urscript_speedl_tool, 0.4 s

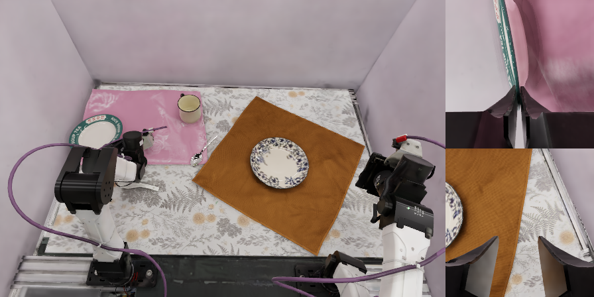R 435 678 327, 31 59 75, 92 0 -38, 49. L -395 833 516, -62 39 69, 26 92 -29, 4. Camera 878, 2 85 52, 100 -2 0

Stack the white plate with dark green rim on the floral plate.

speedl(in_tool([0.000, 0.000, 0.000, 0.00, 0.00, 0.00]), a=5) # right
rq_move(119) # right
speedl(in_tool([-0.003, -0.093, -0.034, 0.22, -0.01, 0.00]), a=5) # left
rq_move(255) # left
